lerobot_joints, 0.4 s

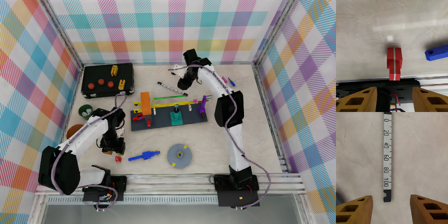R joints 21 136 128 -57 -10 -41, 513 -75 108, 32 30 -90, 88 -46 15, 38. L joints -19 74 48 -78 3 -13, 124 254 85, -26 3 -97, -11 -99 0, 35. Camera -163 1 960, 50 1 -87, -1 -100 -1
{"right_j1.pos": 21.3, "right_j2.pos": 135.7, "right_j3.pos": 127.6, "right_j4.pos": -57.4, "right_j5.pos": -9.9, "right_j6.pos": -41.3, "right_grip.pos": 41, "left_j1.pos": -19.0, "left_j2.pos": 73.7, "left_j3.pos": 47.9, "left_j4.pos": -78.1, "left_j5.pos": 2.9, "left_j6.pos": -12.7, "left_grip.pos": 38}

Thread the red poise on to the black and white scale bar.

{"right_j1.pos": 19.5, "right_j2.pos": 142.7, "right_j3.pos": 131.0, "right_j4.pos": -54.4, "right_j5.pos": -19.0, "right_j6.pos": -38.4, "right_grip.pos": 41, "left_j1.pos": -19.0, "left_j2.pos": 73.7, "left_j3.pos": 47.9, "left_j4.pos": -78.1, "left_j5.pos": 2.9, "left_j6.pos": -12.7, "left_grip.pos": 38}
